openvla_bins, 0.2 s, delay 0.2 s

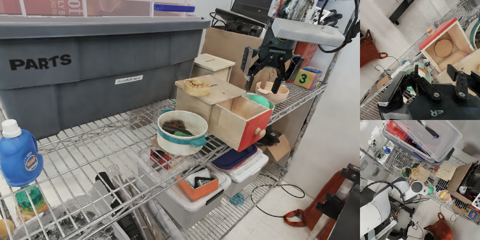R 213 -82 594, -15 83 54, -99 -10 -11, 70. Camera 353, 10 -85 -51

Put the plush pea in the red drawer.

134 124 139 124 151 142 202
